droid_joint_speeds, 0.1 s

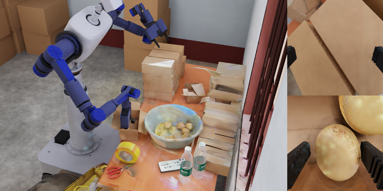R joints -8 70 9 -100 50 90 62, 316 -175 34, 1 0 -100, 25 -97 1, 51. L joints 6 53 -56 -143 -50 125 -29, 353 422 352, 54 1 -84, -50 -80 -33, 82. Camera 923 -1533 1293, -28 78 -56, 94 34 0

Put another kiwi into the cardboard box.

[0.06, -0.02, 0.04, -0.10, 0.07, 0.09, 0.03, 0.39, 0.00, 0.00, 0.00, 0.00, 0.00, 0.00, 0.00, 0.00]
